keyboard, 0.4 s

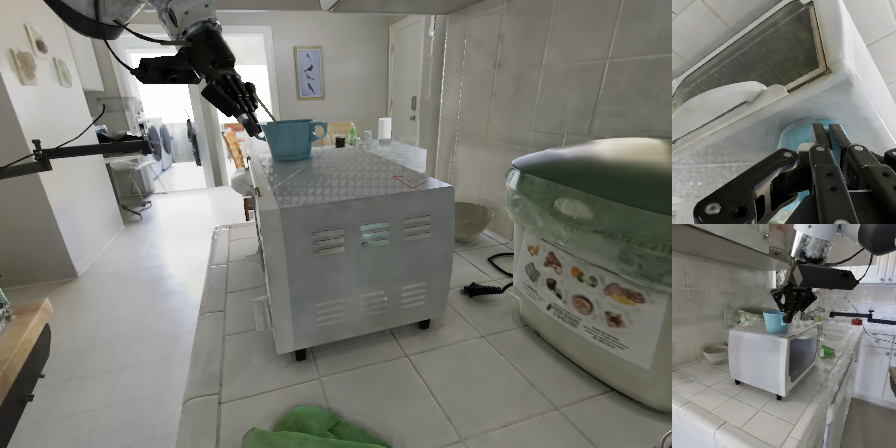R -153 54 618, 46 87 -17, 34 0 94, 9. Camera 309, -1 37 93, 100 4 0

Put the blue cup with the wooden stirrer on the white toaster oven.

> x9
